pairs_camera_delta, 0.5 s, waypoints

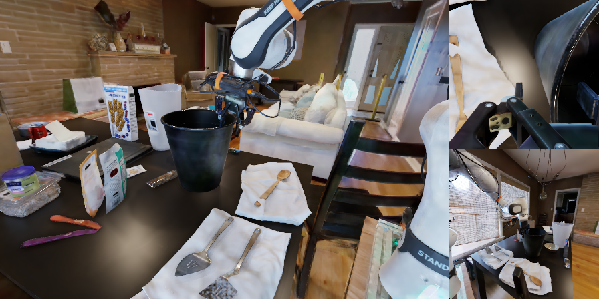R 16 -70 737, -19 86 48, -82 -41 40, 63. Camera 483, 3 -92 -39

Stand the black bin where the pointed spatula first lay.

position x=-1 y=-3 z=+0 grip=-1
